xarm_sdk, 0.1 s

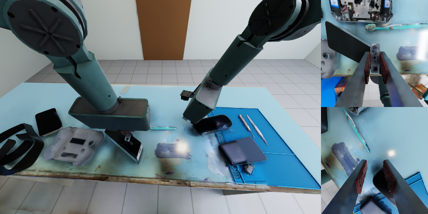R 697 -88 98, 11 24 -96, 87 -49 -3, 25. L 628 107 98, 13 0 -99, -5 -100 0, 13. Base. Camera 466 0 403, 65 2 -76, 1 -100 -2
right.set_servo_cartesian([697.2, -88.1, 97.6, -178.3, -15.3, 59.9])
right.set_gripper_position(243)
left.set_servo_cartesian([627.8, 107.4, 98.0, -179.7, -7.5, -3.1])
left.set_gripper_position(124)
base.move(0.0, 0.0, 0.0)

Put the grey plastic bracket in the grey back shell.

right.set_servo_cartesian([696.1, -36.6, 97.2, -179.0, -16.4, 71.4])
right.set_gripper_position(249)
left.set_servo_cartesian([628.7, 158.3, 98.2, -179.9, -7.5, -4.1])
left.set_gripper_position(0)
